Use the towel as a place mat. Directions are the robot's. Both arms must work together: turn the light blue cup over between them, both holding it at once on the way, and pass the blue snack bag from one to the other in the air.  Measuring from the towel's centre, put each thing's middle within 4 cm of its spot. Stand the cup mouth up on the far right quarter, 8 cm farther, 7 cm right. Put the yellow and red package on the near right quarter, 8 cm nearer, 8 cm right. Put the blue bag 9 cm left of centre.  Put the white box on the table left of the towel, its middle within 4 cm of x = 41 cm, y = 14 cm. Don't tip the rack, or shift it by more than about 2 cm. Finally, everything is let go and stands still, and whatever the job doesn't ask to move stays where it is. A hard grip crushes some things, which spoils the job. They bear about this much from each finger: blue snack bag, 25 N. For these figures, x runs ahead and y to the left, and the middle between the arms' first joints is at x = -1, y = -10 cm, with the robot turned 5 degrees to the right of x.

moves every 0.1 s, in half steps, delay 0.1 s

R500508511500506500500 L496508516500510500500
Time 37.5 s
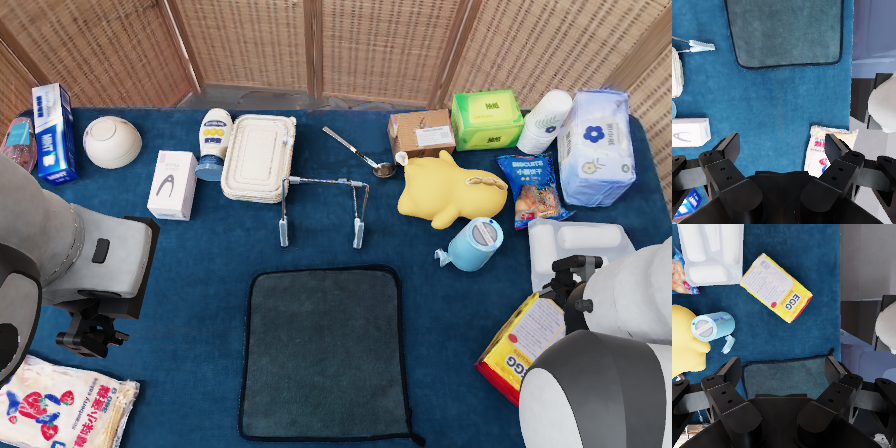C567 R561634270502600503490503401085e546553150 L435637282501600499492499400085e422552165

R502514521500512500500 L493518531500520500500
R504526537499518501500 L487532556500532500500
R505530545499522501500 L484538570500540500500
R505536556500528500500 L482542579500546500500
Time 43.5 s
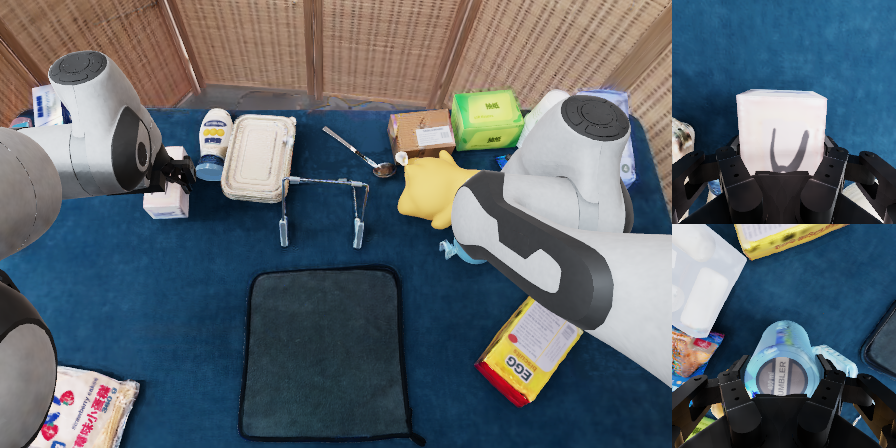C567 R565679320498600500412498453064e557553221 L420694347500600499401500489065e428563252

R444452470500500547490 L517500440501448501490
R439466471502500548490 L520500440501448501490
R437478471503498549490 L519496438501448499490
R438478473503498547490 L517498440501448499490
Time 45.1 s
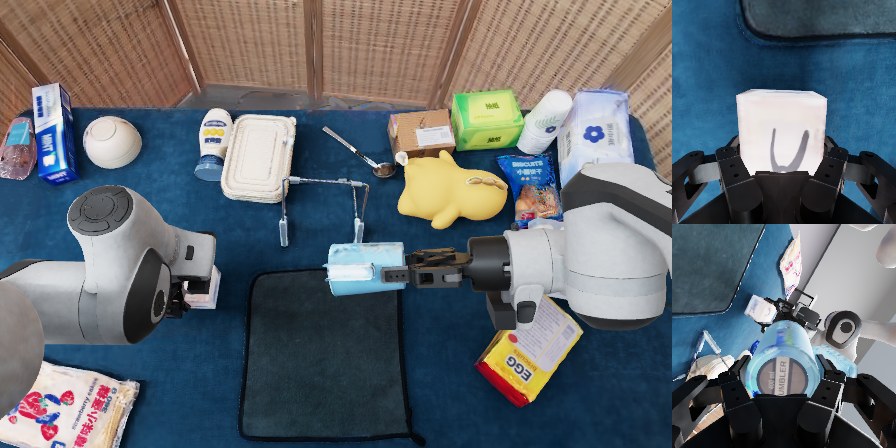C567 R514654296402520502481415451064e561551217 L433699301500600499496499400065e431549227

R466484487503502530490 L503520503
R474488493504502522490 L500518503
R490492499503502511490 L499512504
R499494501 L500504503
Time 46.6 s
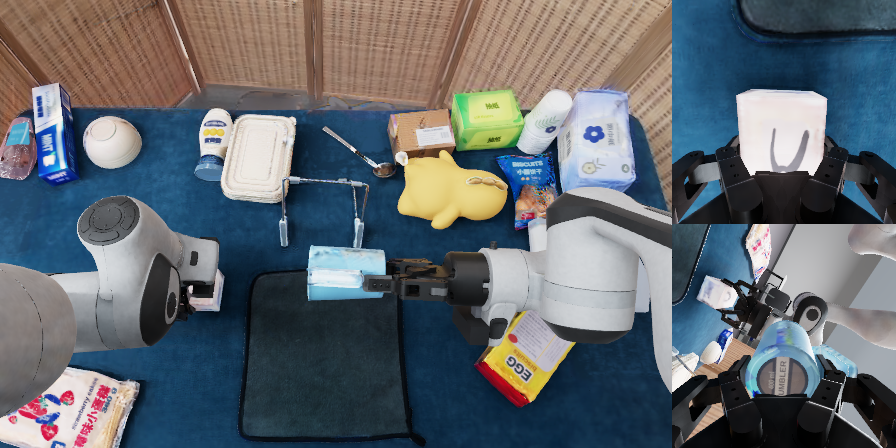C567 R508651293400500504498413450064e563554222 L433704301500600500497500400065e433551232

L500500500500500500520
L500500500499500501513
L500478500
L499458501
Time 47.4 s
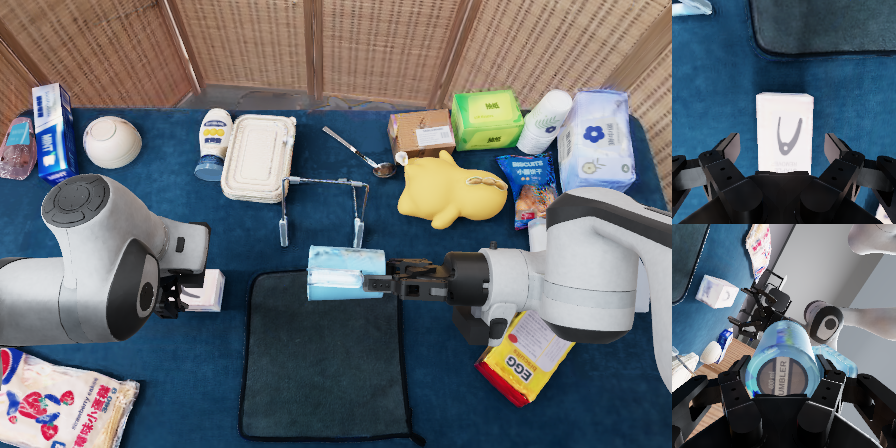C567 R508651293400500504498413450064e563554222 L436687301508600501496501400085e427546217

L548462490505508447500
L548462492506508449500
L549458494506506446500
L548458492505506447500
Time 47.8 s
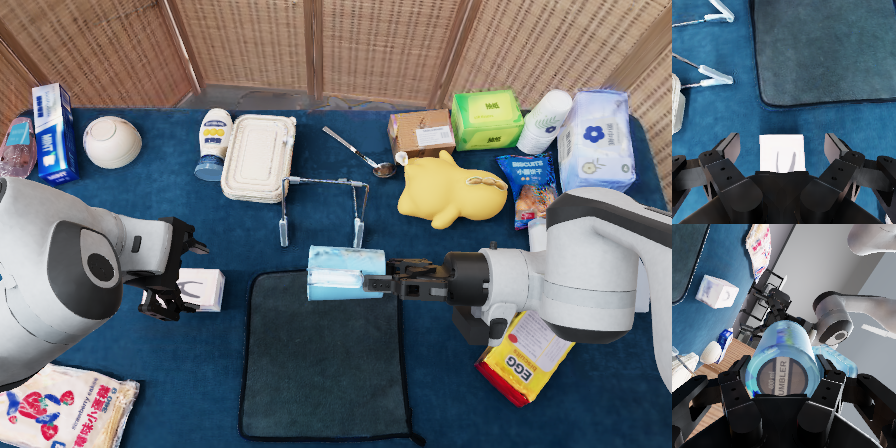C567 R508651293400500504498413450064e563554222 L446677299544590503492507401085e421545208

L546462494505508447500
L548460492505508447500
L542462496506506449500
L542464496505506450500
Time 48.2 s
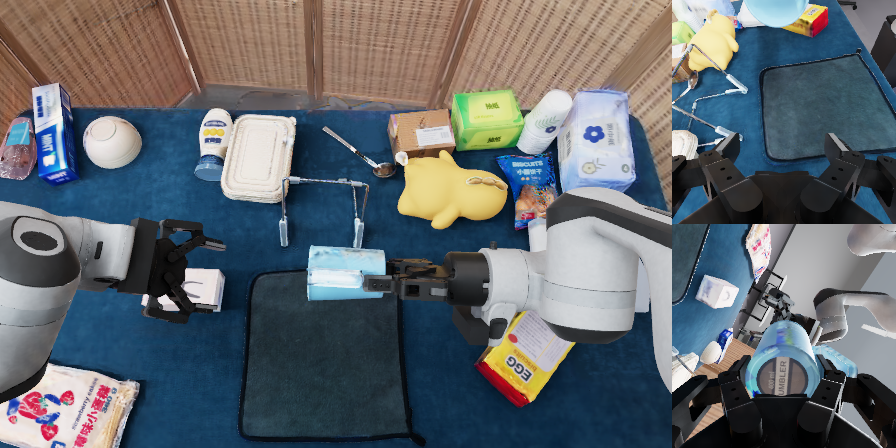C567 R508651293400500504498413450064e563554222 L456667297575566503491514401085e419545209

L544462494505506450500
L544464494505508450500
L544464494505506450500
L542464496504506449500
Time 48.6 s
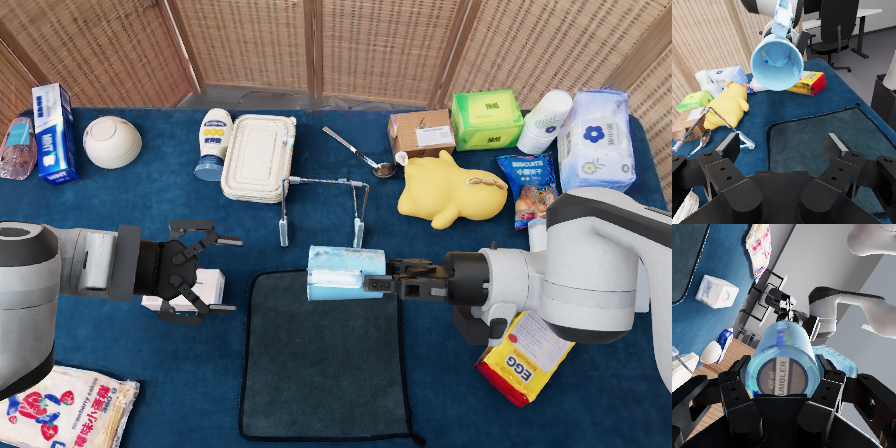C567 R508651293400500504498413450064e563554222 L466658295594533501493521403085e422547218

L544466494504506455500
L546470494503506459500
L548484498502504477500
L545500501501502493500
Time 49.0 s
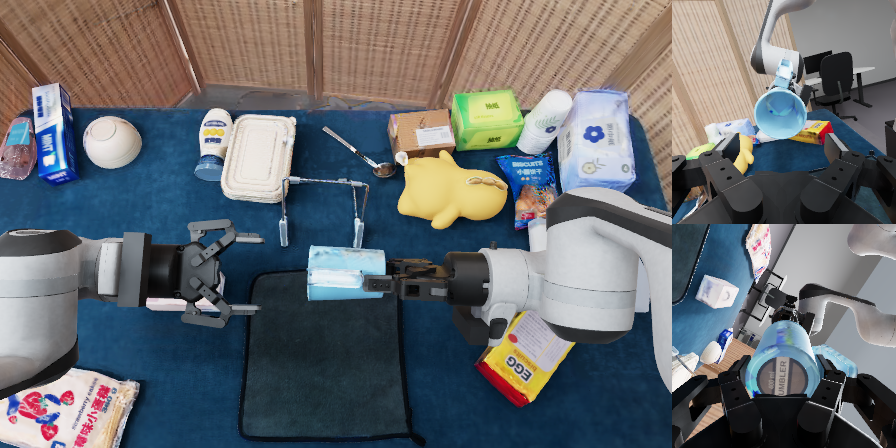C567 R508651293400500504498413450064e563554222 L476651294600501497497526403085e428551231

L526502502
L507500498
L494504497
L497504497
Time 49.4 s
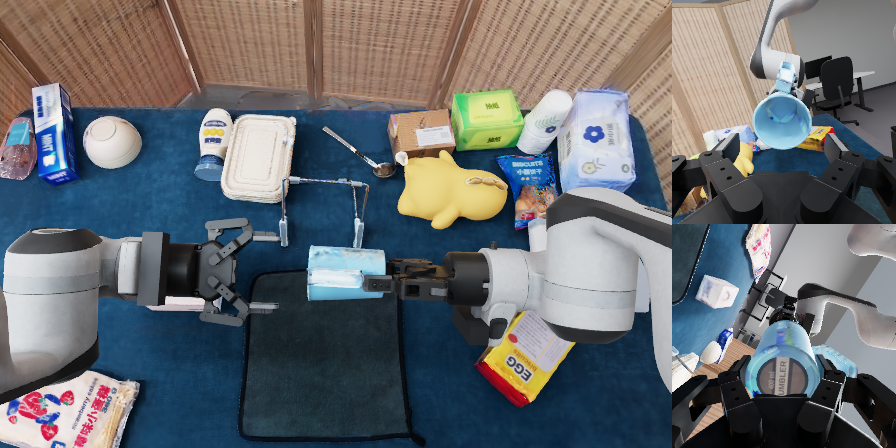C567 R508651293400500504498413450064e563554222 L480650294600500497497527404085e430551232

L500502497
hold
hold
hold
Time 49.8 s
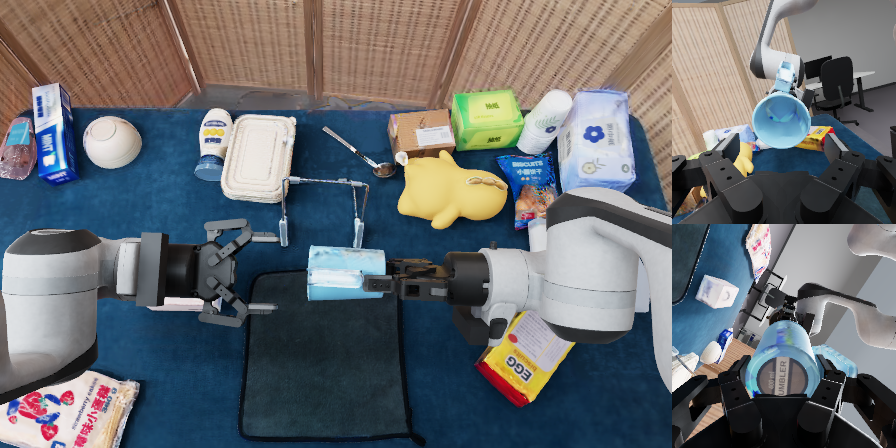C567 R508651293400500504498413450064e563554222 L480651294600500496497526404085e429551232

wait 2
L517498499
L534492499
L551490498
L555490499
L550494499
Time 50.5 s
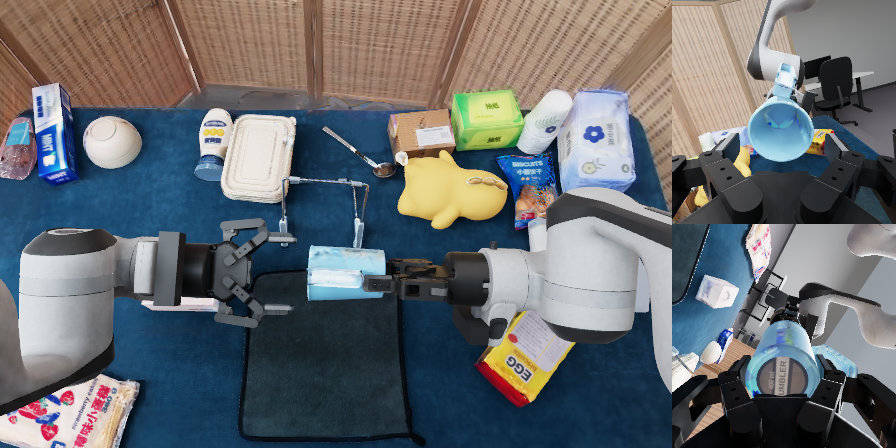C567 R508651293400500504498413450064e563554222 L487649293600500496496526404085e430550230

L544498500
L537500501
L534500501
L520500502
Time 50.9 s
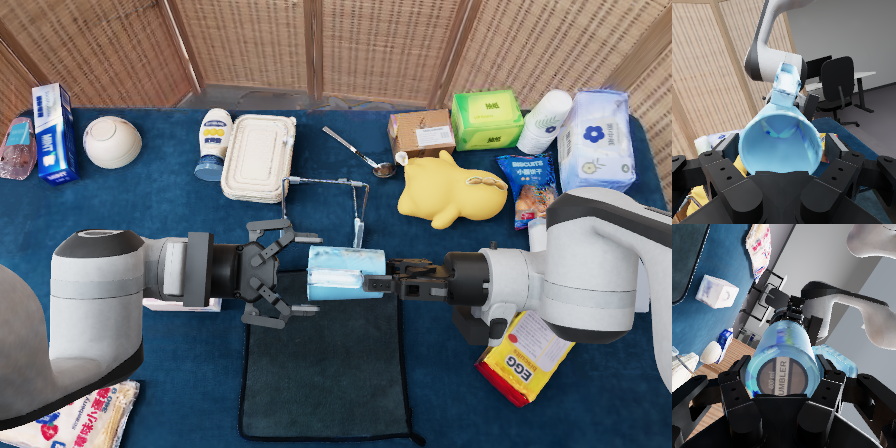C567 R508651293400500504498413450064e563554222 L496649293600500496496526404085e432550228

L507500501
hold
hold
hold
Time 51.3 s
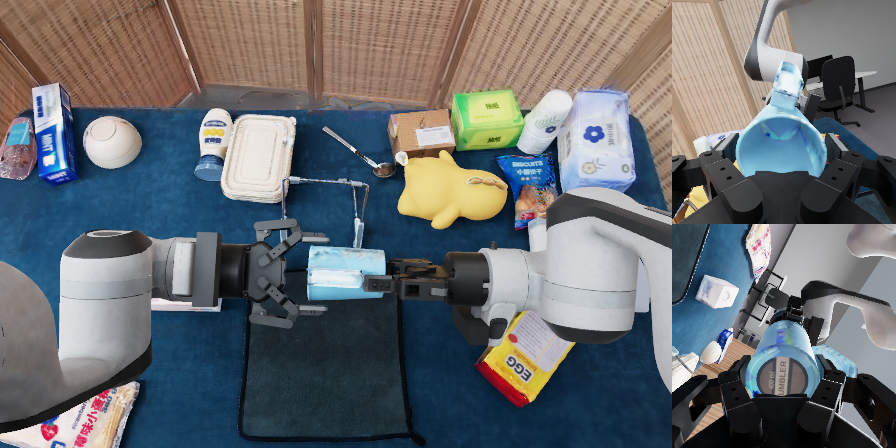C567 R508651293400500504498413450064e563554222 L497649293600501496496526404085e432550228

L500498500499498499460
L500498500500498500460
L500498500500500500460
R500498500500500503490 L500498500500500503460
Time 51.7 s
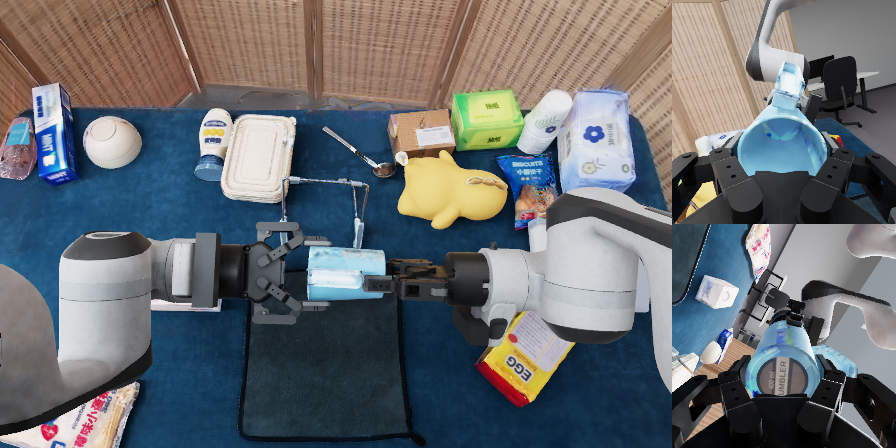C567 R507651293400500504498413450064e563554222 L497648293600500497497526403071e432549227

R501494501500500508490 L501492499500500508460
R501490501499500516490 L501486499499500516460
R501486501501500523490 L503480500499500521460
R501484501501500523490 L504478498501500523490
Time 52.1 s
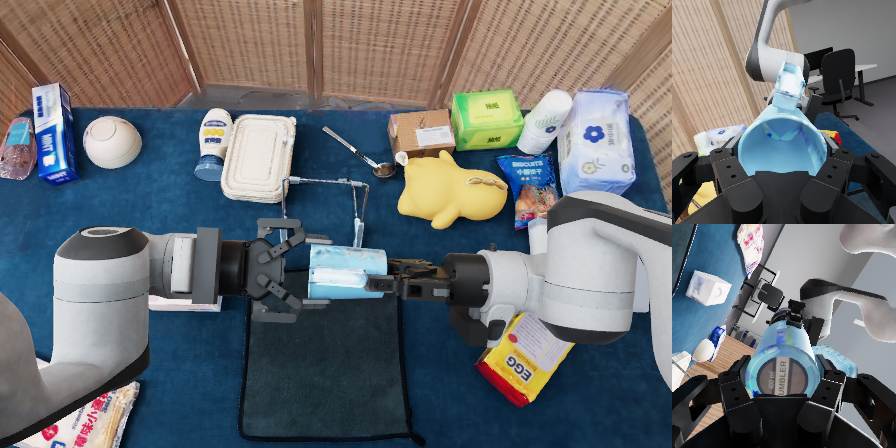C567 R508649293400492504505413450064e565555224 L498646293600508497495526403070e429547221

R500486500501500520490 L504480498501500520490
R500488500501498517490 L501484499501500517490
R499494501500498508490 L500494500500500508490
hold
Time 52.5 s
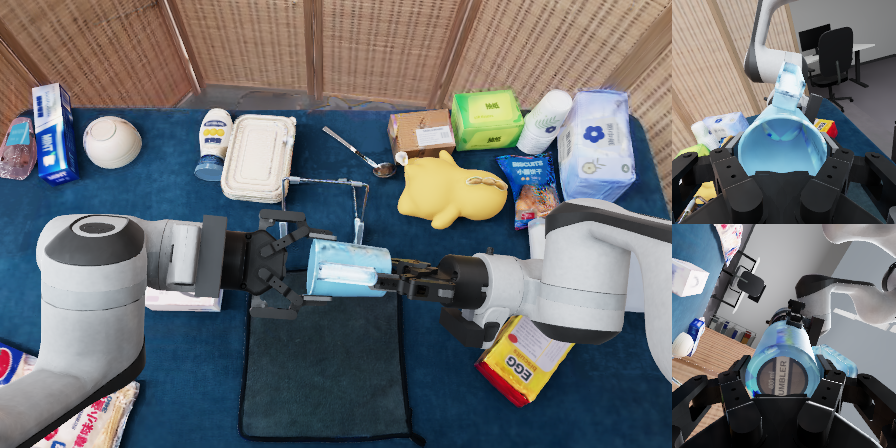C567 R508647293402479504516415450064e568558228 L498643293598521497492525404070e423545211

hold
hold
hold
hold
R500498500500500500521
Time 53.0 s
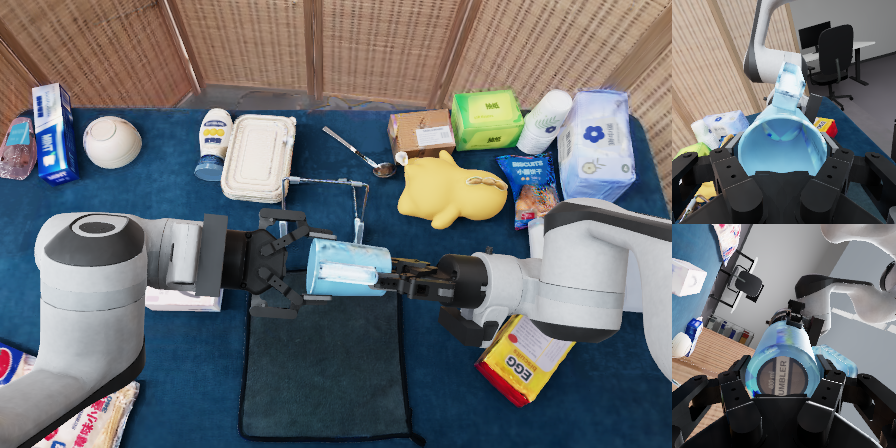C567 R508647293402479503516415450064e568559229 L498642293598521497492525404070e423545211

R500500500500500500521
R500500500500500500521 L499500499
R503500500500502500515
R523506499500502500506 L483494503
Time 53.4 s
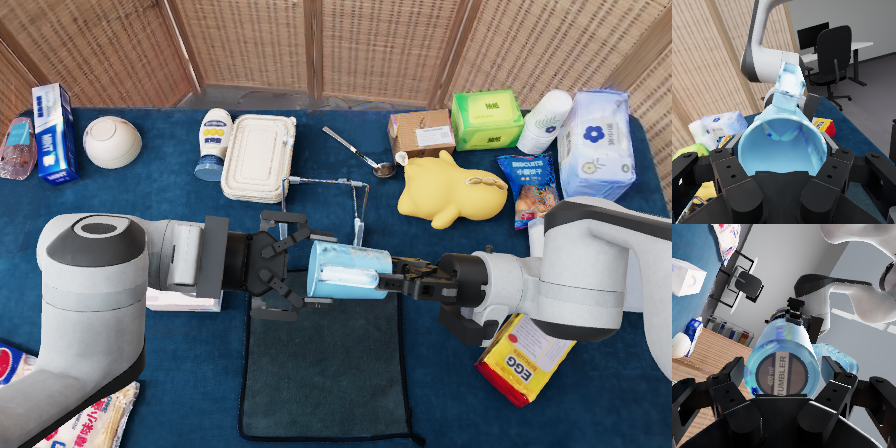C567 R508647293402479503517415450082e569559229 L498643293598521496491525404070e423545211

R542510496 L472492501
R575518498500500497500 L475502501498498511490
R591522502500500494500 L489512500497496521490
R596524520498506476500 L513522501497494533490
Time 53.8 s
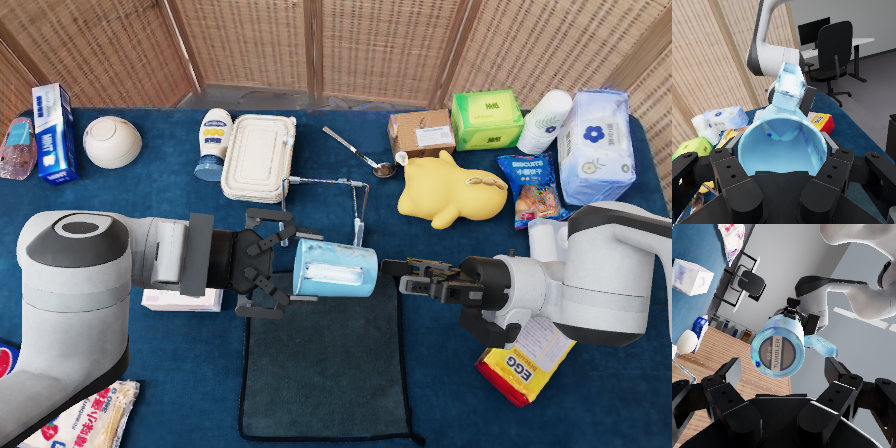C567 R518649293402481505514415450085e571559228 L494643293596526497491524403070e421545209

R591524535496510461500 L523530499496494537490
R577518544494512451500 L524536500496494543490
R568514544494512451500 L523536502496492543490
R565524544492512449500 L521532503496492543490
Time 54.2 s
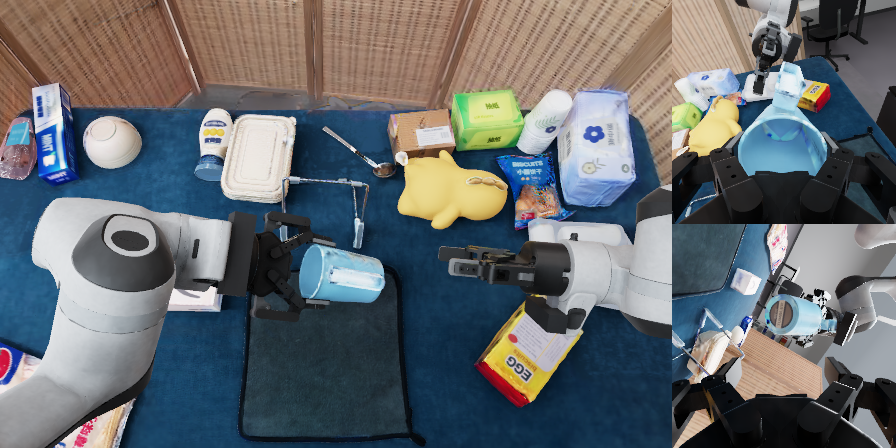C567 R538653301401509513485413453085e571556222 L498650293586552500489519402070e421545204

R568522544492512449500 L521534501496492543490
R568520547494514451500 L521534503496492543490
R570520545494514451500 L521536503496492543490
R570522543492514449500 L521536503496492543490
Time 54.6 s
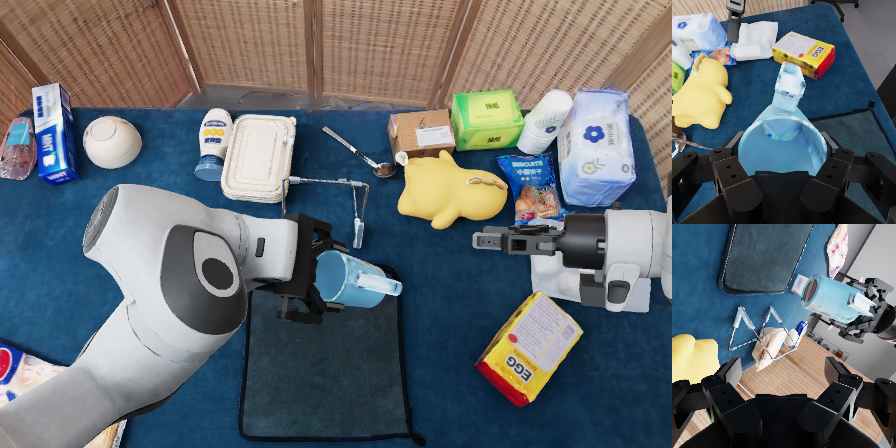C567 R553657311413545522450423460085e566551215 L502658293566575502489512401070e426544203

R570520545492514449500 L520534505496492543490
R570520545492514449500 L520532505496492543490
R571520544492512449500 L517534508495492544490
R573520545492512449500 L517534508497492544490
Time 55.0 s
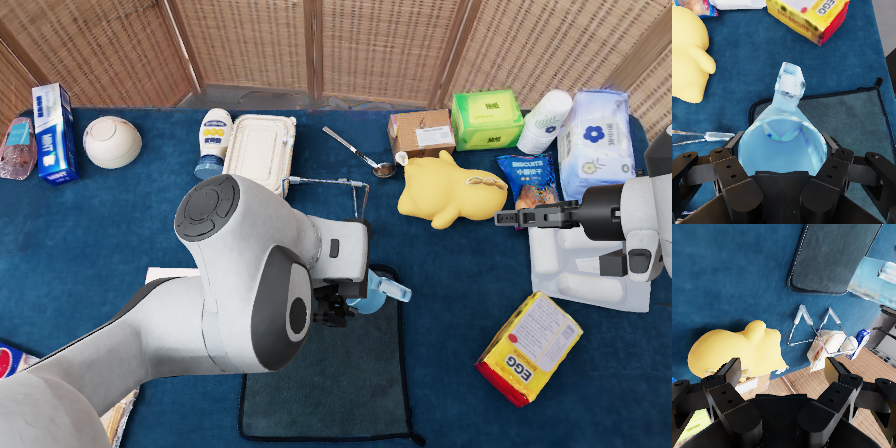C567 R568661320439574527421446471085e562550213 L506666293539592502491506401070e433545208

R573520545492514449500 L520534508497492544490
R574522547492514449500 L520540505497492541490
R574522547492514449500 L519544506497492538490
R577522547492514449500 L513552507498494526490
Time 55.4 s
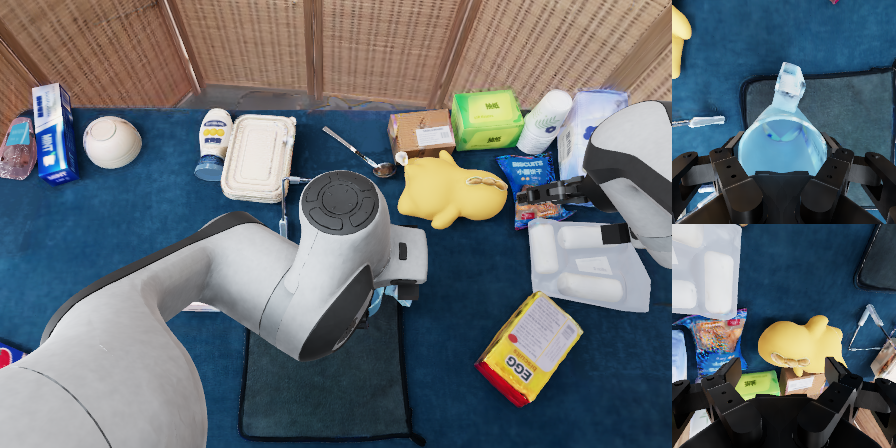C567 R584664330473592528404478482085e561551217 L510674293509600500495501400070e441548217

R577522547492514449500 L509554505501498514490
R574542552492514449500 L503548503
R574558558492514449500 L502540504
R547584552494508468500 L503526503
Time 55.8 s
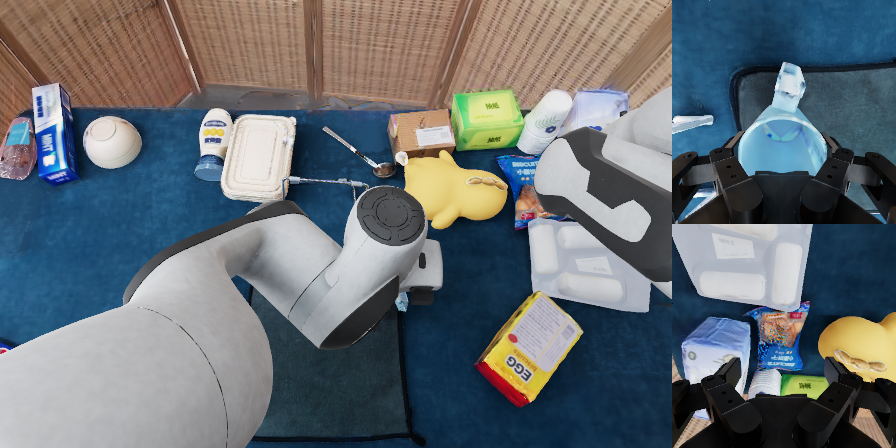C567 R599670340510597524401512492085e561556226 L511685294500600500496500400070e448551225

R521592542498504487500 L501518501
R507572525 L501512501
R506550520 L501512501
R499520510 L501508501
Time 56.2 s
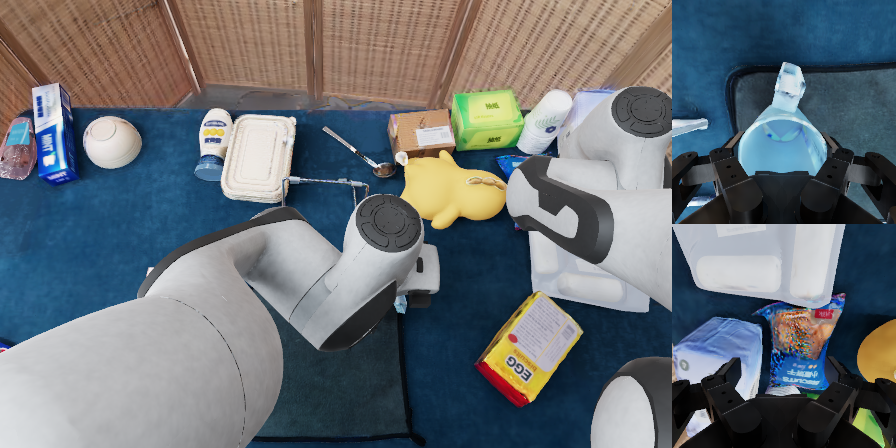C567 R604687347521595521403522495085e561566240 L511689294500600500496500400070e449553227

R499506504 L501502501
hold
hold
hold
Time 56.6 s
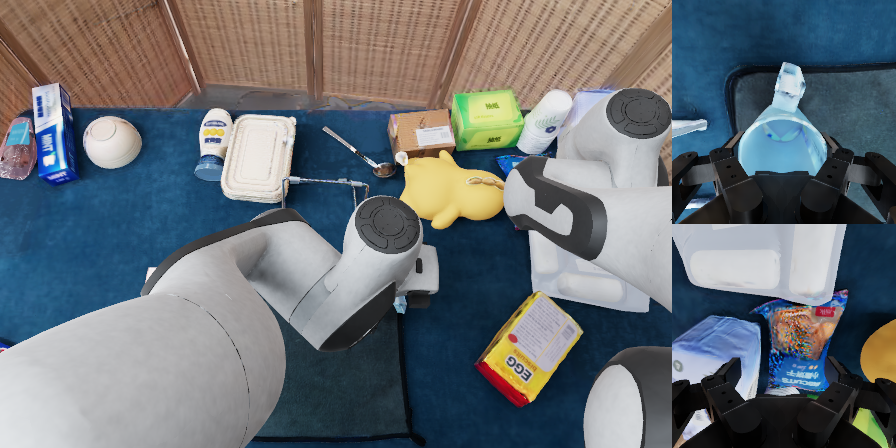C567 R604688348521595522403522495085e561567242 L511690294500600500496500400070e450553228

hold
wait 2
R493520505 L500500500500498500515
R489538509 L500500500500498500515
R491550513 L500500500500500500515
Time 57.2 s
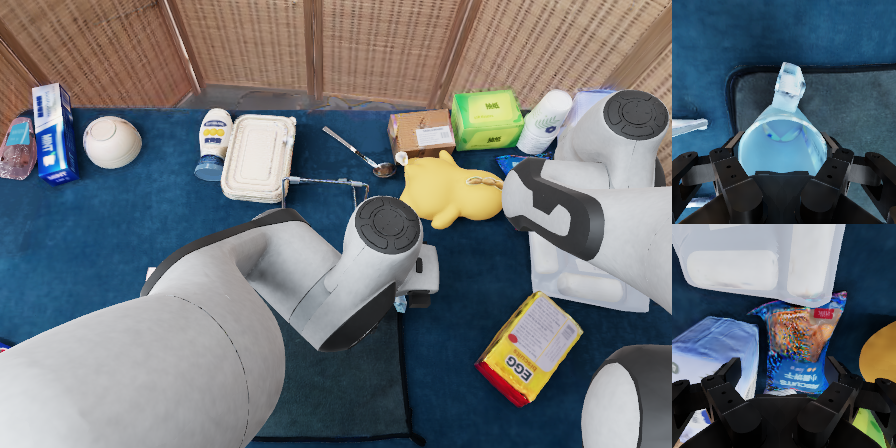C567 R603691348520596521403522495085e561568243 L511690294500600500497500400073e450553228

R499544513 L500500500500500500509
R503536511 L500496500
R500536511 L500490500
R495526509 L500484500
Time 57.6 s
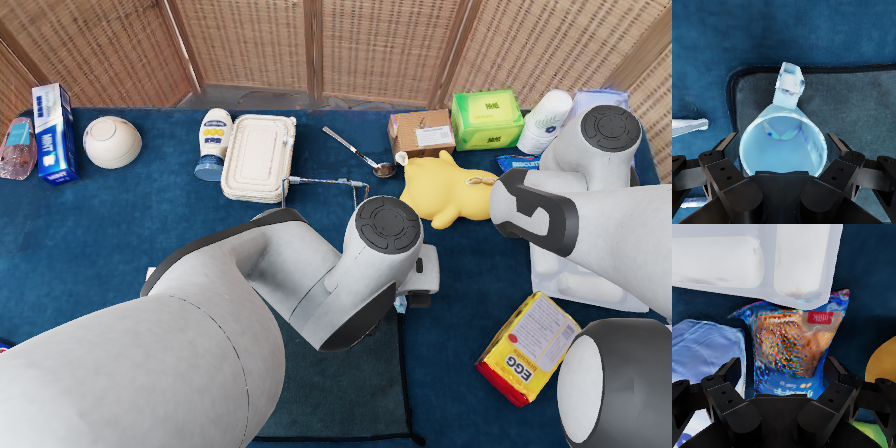C567 R602700350520596521403522495085e561574248 L511689294500600501497501400085e449553228

R490514505 L501482499
R496512504 L501482499
R503520506 L501480499
R507528507 L501476499
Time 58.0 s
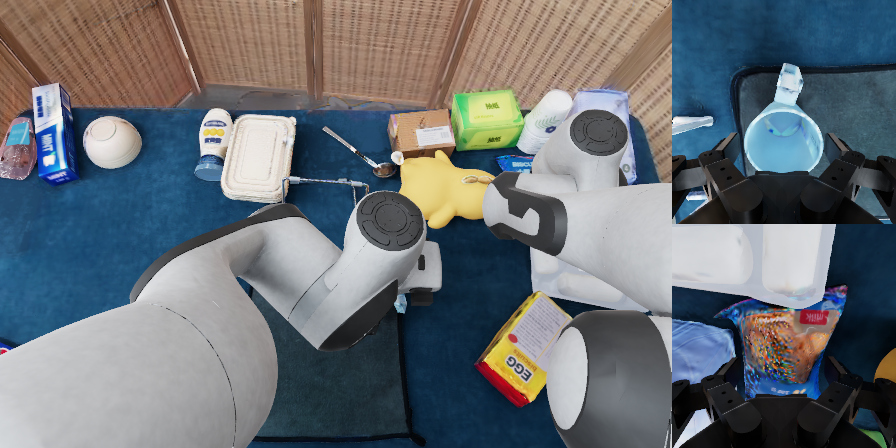C567 R601703351520596522403522495085e561576250 L511686294500600501497501400085e448552226

R507526507 L501476499
R500516506500500508500 L501476499
R494512503499500516500 L501478499
R490514502499500521500 L501476499
